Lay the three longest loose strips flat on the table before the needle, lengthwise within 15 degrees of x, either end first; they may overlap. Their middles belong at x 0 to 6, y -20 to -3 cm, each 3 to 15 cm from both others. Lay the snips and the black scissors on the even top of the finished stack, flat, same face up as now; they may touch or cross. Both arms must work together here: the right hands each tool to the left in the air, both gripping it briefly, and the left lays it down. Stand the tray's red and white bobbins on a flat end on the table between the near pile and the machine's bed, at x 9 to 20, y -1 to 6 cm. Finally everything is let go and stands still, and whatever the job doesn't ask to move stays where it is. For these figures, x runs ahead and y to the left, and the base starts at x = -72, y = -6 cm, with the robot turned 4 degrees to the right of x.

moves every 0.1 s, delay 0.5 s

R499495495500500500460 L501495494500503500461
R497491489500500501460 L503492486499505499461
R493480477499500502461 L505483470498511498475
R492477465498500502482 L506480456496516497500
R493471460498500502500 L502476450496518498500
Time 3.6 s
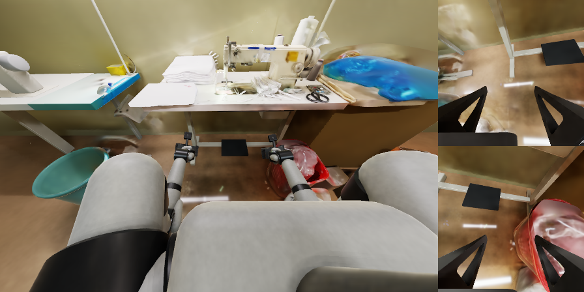C547 R581659388512568573598481502089e573604271 L445653391488564576598521499089e453603272

R494470457e497509463 L503475449496518498500
R491466461499500502500e494508469 L506472451496519498500
R487466464498500503500 L508470453495520497500
R485462471498500503500 L508465459495520497500
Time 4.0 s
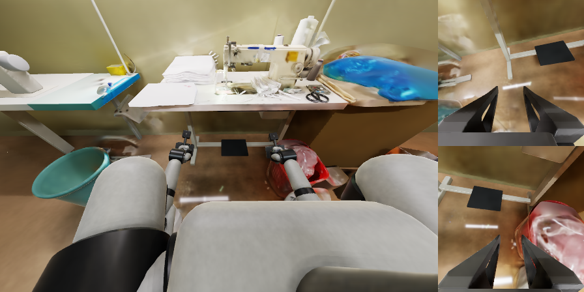C547 R579651383509567574598483503037e574606265 L446644385497563578597519488048e447603265

R482457477499499503500 L508461463496520498500
R483455480499500502500 L508459466496520497500
R483458489496499503500 L508459467496520497500
R495471493497499500500e510469502 L507476479497512497500
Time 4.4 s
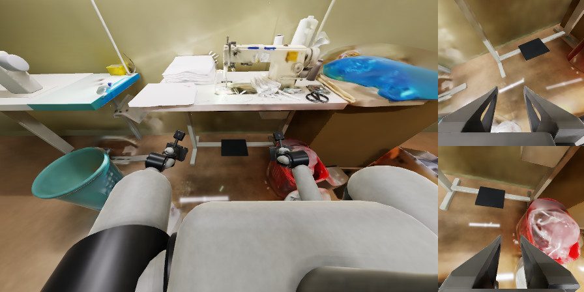C547 R575636368507568573599485504035e574609253 L447629368519564575591517462049e432598248

R499480496503501500500 L506491492498504499500e494462492
R500493491 L503503495497500499500e494468495
R493484493496500501500 L498479486498507498500
R493481495498500500500 L501478487498508498500
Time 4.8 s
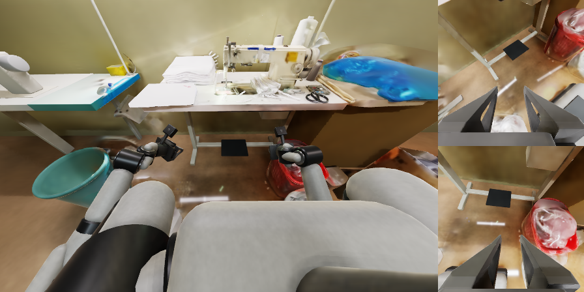C547 R566621358502571571599491506035e576607250 L448611354540566564577513438049e423589238

R497481494503501499500 L500490493498503499500
R493478494498500501500 L502480485497508498500
R493482491497500500500 L498478487499507499500
R496480495502502500500 L499488495
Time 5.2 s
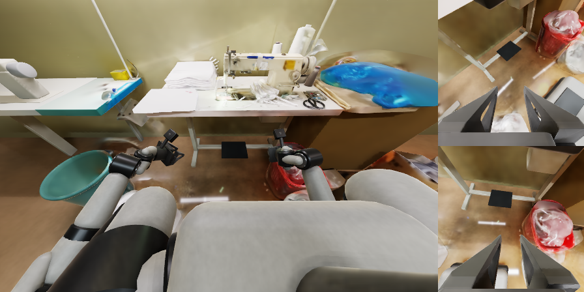C547 R564625356501571570599492507035e579608248 L450616350547566559571511431049e421587234

R501489493502502499500 L500502496
R492483494497499501500 L498478486498506499500
R493481495499500500500 L499478488499507499500
R497482493502501500500 L501489494499503499500
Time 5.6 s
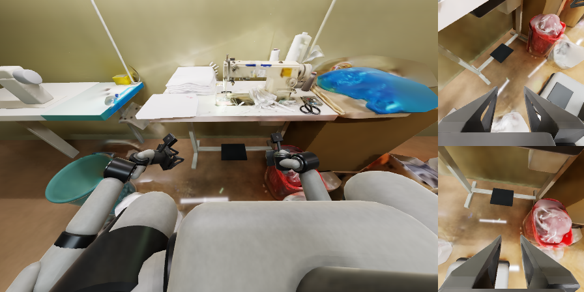C548 R561627350499572569599493508035e577608242 L450616342554566552563510423049e420585228

R492478494499500501500 L502480485497507498500
R492481490498500500500 L497477487498507499500
R497480493 L498487495499503499500
R493476495500501500500 L502479485497508497500
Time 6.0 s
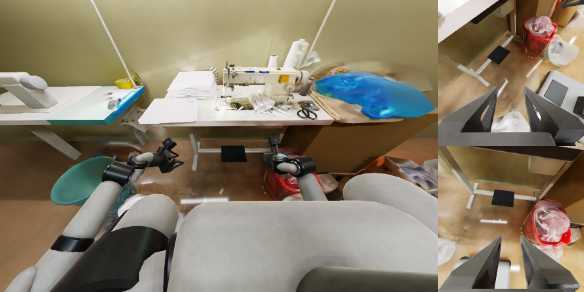C547 R560630346499572570600494507035e577608236 L451619337558566548557509418049e421584224

R493480491 L499477487499507499500
R497482490501501500500 L499486495
R494478493500501500500 L501478486498507498500
R494480491 L498477487498507499500e506477495
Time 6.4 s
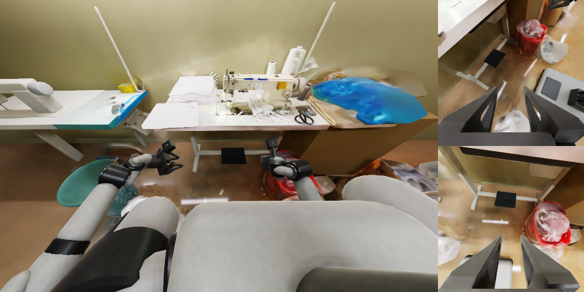C547 R559632343498571570600495507035e577608234 L454621334563565542549508413049e422583223

R497481492 L498486495e507482499
R493478495500501500500 L501476486498507497500
R493480491 L499476487499507498500
R496482491 L498485496
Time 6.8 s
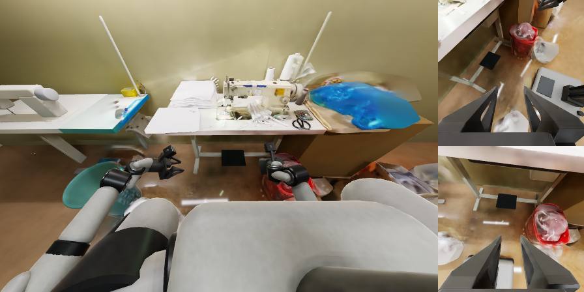C548 R554636347498571570600496508035e574608237 L452625335568565535541506409049e419582228

R493478494500501501500 L501478485498507498500
R495479492 L500478487499507498500e505478498
R498482492 L499487495499503499500e506483500
R493479493 L500478487497507498500
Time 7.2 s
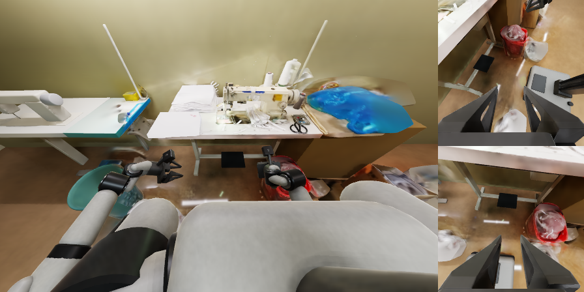C548 R549641340495571570599497510035e574611230 L451628326571564527531505405049e422587221

R494479491499501500500 L500477488498507498500
R497484492 L499486496
R494481494 L501478487498506498500
R495480493500500501500 L500480488499506499500
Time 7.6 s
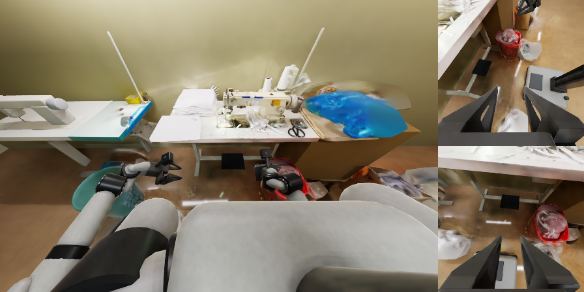C547 R551640339494571570600499509035e575607228 L455627324574564521524504403049e425583222

R497484493 L500488494
R500486492 L500490494499502499500
R495484493 L499484492499505499500
R496488495 L499489493499504499500
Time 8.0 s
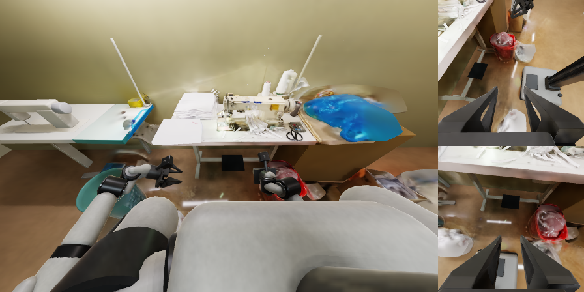C547 R546642338495572570600498509035e572607228 L453629322577563513516502401049e422584225

R498493498 L500496496
R501498499 L501500498
L500502497
L500502498
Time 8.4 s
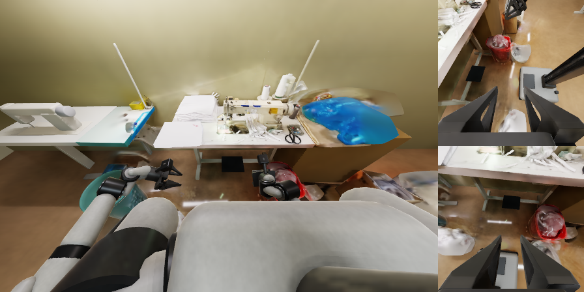C548 R545647330494571570600499509035e572610220 L453633314578562508509502400049e422587220

L500502498
L500501498
hold
hold
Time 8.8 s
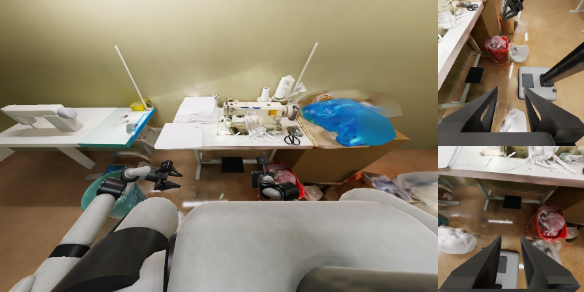C548 R544646332493572569600500510035e572608221 L453633316578563506506502400049e422585223

hold
B505502498
B510503496
B514504495
B517505495
B518506495
B518506495
B518506495
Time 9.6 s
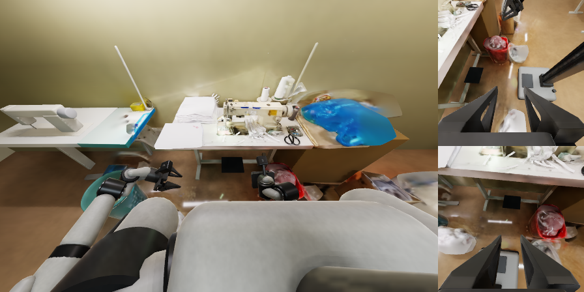C548 R545646331494572569600500509035e572608222 L453633315578562506506501400049e422585223

B518506494
B518506494
B518506495
B518506495
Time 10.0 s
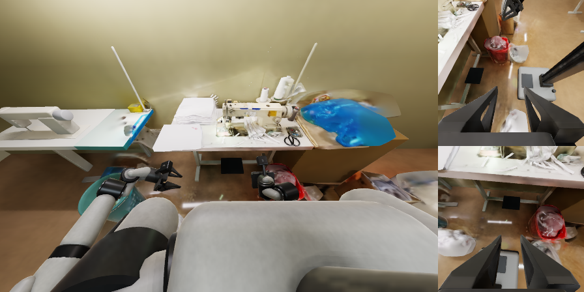C548 R545644328494572569600500509035e572606218 L453631312578562506506501400049e422583219

B518506494
B518507494
B518507495
B518507495
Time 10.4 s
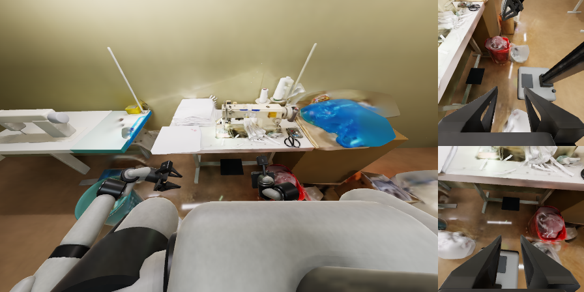C548 R546648331493572569599500510035e575610222 L455635314578562507507501400049e425587221

B518506495
B518506495
B518506494
B518506494
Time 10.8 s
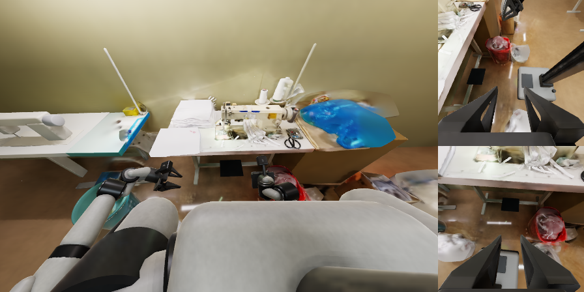C547 R548645335494572569600500509035e575607225 L457632319578562506506501400049e426584226

B518506494
B518506494
B518506495
B518506495
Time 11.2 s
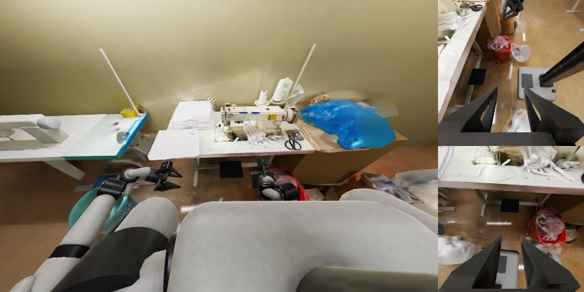C548 R542647333494572569600500509035e569609223 L450634316578562506506501400049e419586224

B518506495
B518506495
B518506495
B518507494
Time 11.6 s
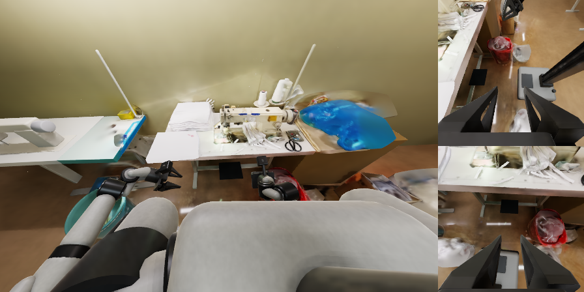C548 R546646331494572570600500508035e572608221 L454633315578562505505501400049e422585223

B518507494
B518507495
B518506495
B518506495
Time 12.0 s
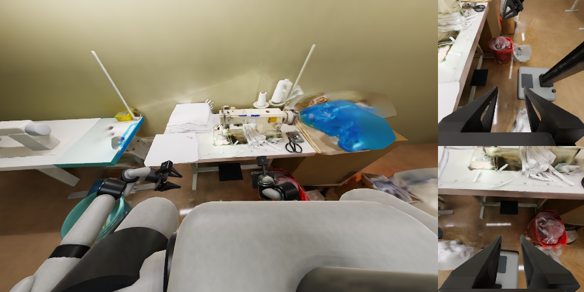C547 R542643331494572569600500509035e569605221 L451630316578562505506501400049e419582223

B518506495
B518506494
B518506494
B518506494
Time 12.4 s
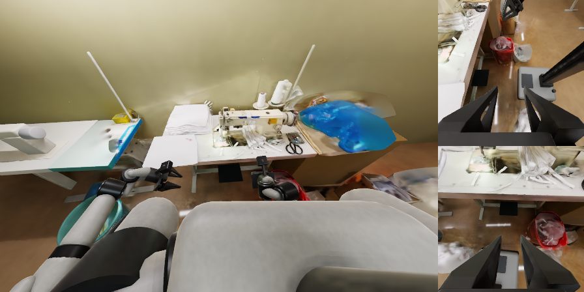C548 R543643333494572569600500509035e569605223 L451630317578562505506501400049e420582225

B518506495
B518506495
B518506495
B518506495
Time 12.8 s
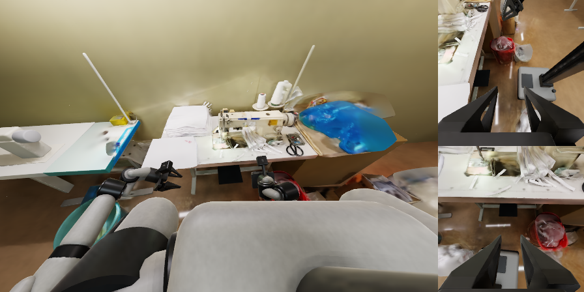C547 R544645333494572569600500509035e570607223 L452632317578562505506501400049e421584224

B518507495
B518507494
B518507494
B518506495
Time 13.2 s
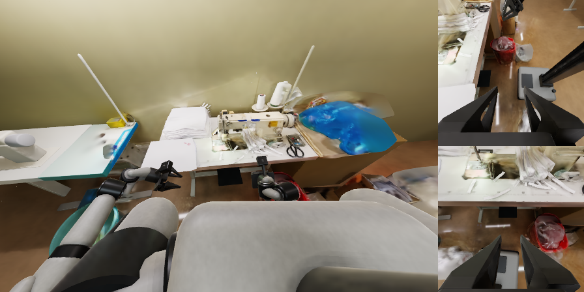C547 R542646330494572570600500509035e568608220 L450633314578562505506501400049e418585222

B518506495
B517506495
B517506495
B518506494
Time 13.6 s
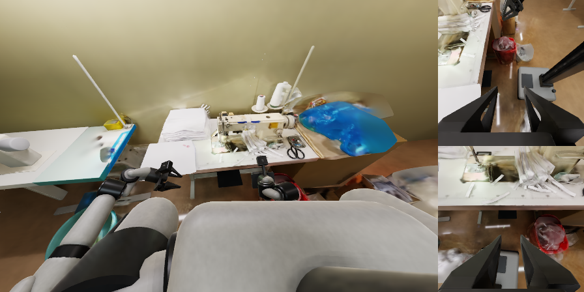C547 R540645333494572569600500509035e567607223 L449632317578562506507501400049e418584224

B518506494
B518506494
B518506495
B518507495
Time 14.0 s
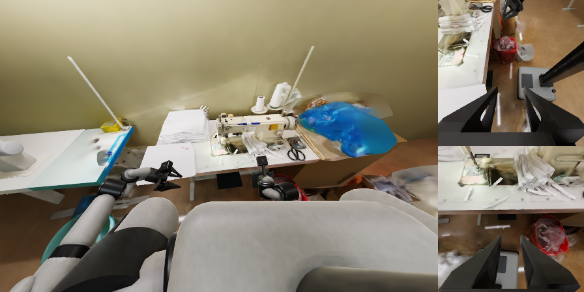C547 R544648333494572569600500509035e572610223 L453635317578562506506501400049e422587224

B518507495
B518507495
B518506494
B518506494
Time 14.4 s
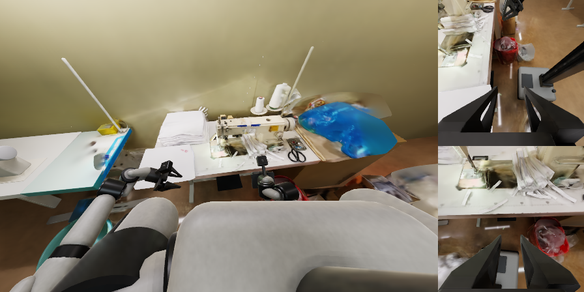C548 R545648331494572569600500510035e573610221 L454635315578562506507501400049e423587222

B518506495
B518506495
B518506495
B518506494
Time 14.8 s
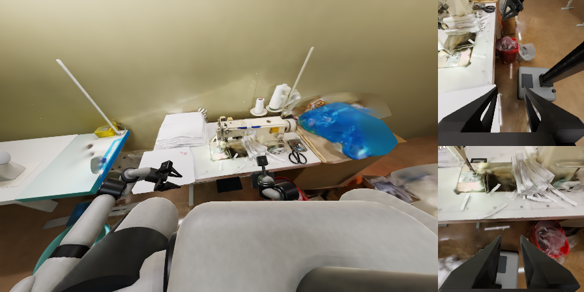C547 R545647335494572569600500509035e572608225 L453633318578562506506501400049e422586226

B518506494
B517507495
B517507495
B517507495
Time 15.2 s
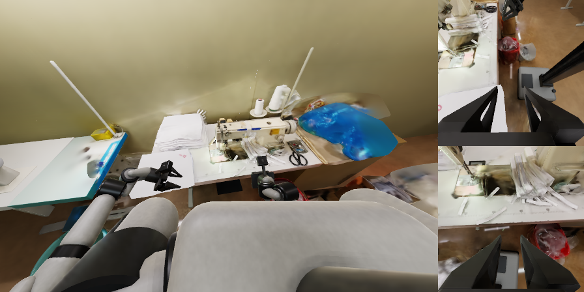C548 R544646331495572570600500508035e570608221 L452633316578562505505501400049e420585224

B518506495
B518506494
B518506494
B518506494
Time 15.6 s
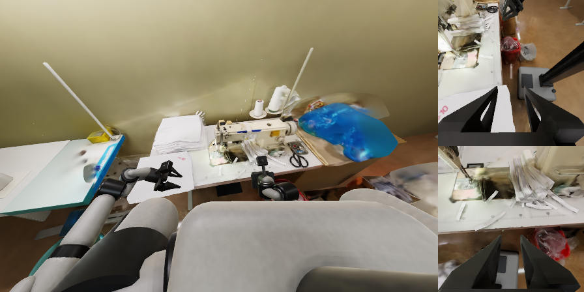C549 R546647331494572570600500508035e573609221 L455634316578562505506501400049e423586224

B518506495
B518506495
B518506495
B518506495
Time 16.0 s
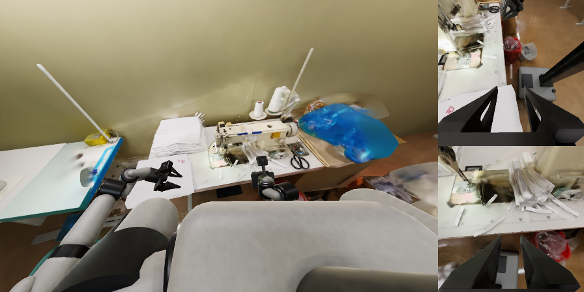C547 R545644333494572569600500509035e571606222 L453631317578562506506501400049e422583224

B518507494
B518507494
B518507495
B518506495
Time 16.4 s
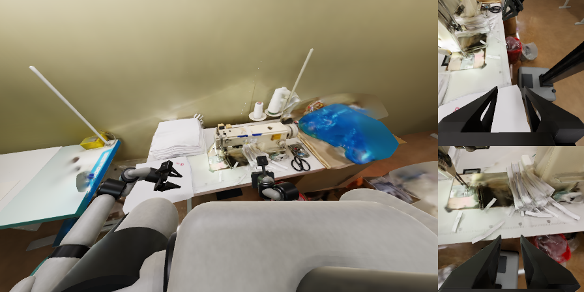C547 R546645333494572569600500509035e573607223 L455632317578562506506501400049e423584225

B517506495
B517506495
B517506494
B518506494
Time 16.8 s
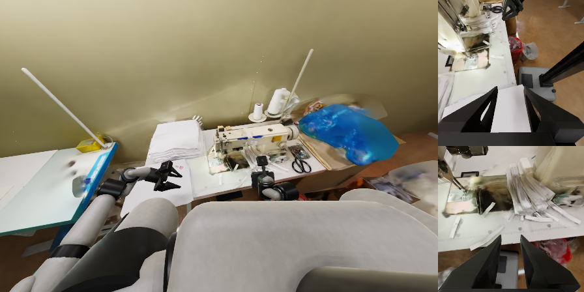C547 R541646332494572569600500509035e568608222 L449633316578562506506501400049e418585223

B518506494
B518506495
B518507495
B518507495
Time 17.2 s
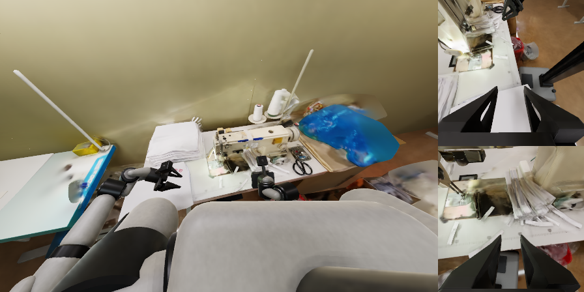C547 R546645335494572570600500509035e573606225 L455631319578562505506501400049e423584227

B513505496
B508504498
hold
hold
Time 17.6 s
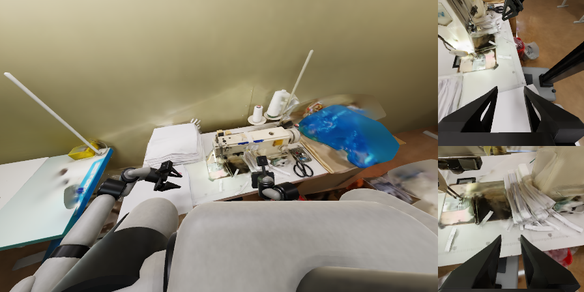C547 R546645333494572569600500509035e573606223 L454631317578562505506501400049e423584225

hold
hold
R493503503501498501500
R486506506502495501500
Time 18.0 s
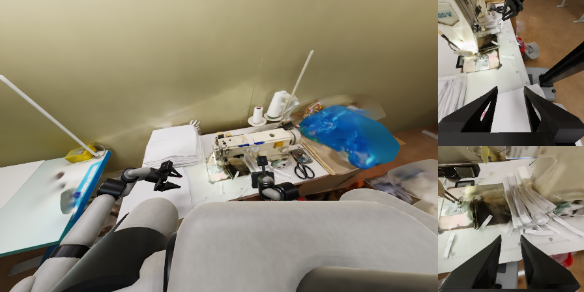C548 R546645329493572569599500510035e574607219 L455632312578562506507501400049e425584219

R476513508504491501500
R471514511506489502500e492502504
R470517510505489502500e487503503
R468515510505490503500
R467516510505489502500
R471514513507489501500
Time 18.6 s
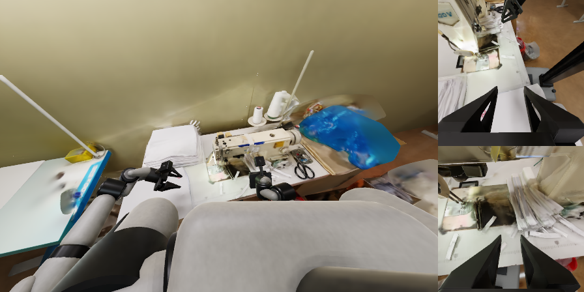C548 R542646330490570571599501514035e574607220 L455632312578562506507501400049e425584219

R480509509505493501500e490503506
R484510506503494501500e486503503
R483509507503495502500
R485514505501495501500
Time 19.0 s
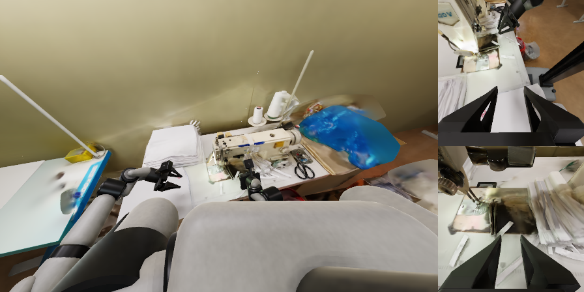C548 R529653334476563574596502529035e572608222 L455632312578562506507501400049e425584219

R486508506502495501500
R489503506503496501500
R493506503
R495507502
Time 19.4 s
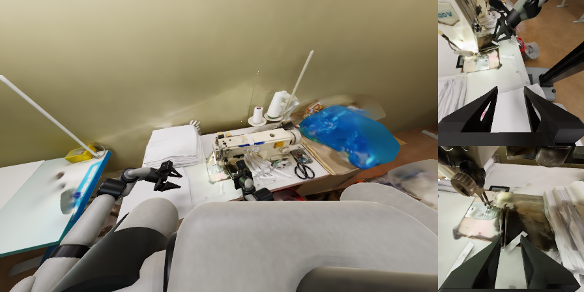C548 R521658338468557575592501539035e570609226 L455632312578562506507501400049e425584219

R496507502
R496505502501498500500
R497503501
R498503500
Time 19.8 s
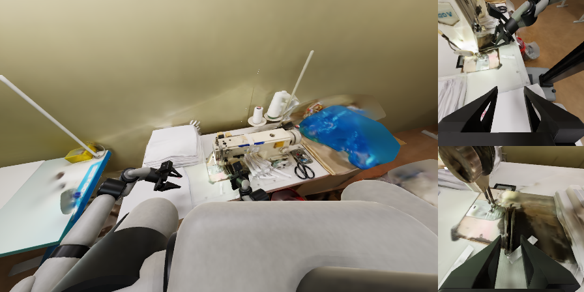C548 R517662339464555575590501543035e569609229 L455632312578562506507501400049e425584219

R498503501
R499504500
R499503500
R500503499e495500498
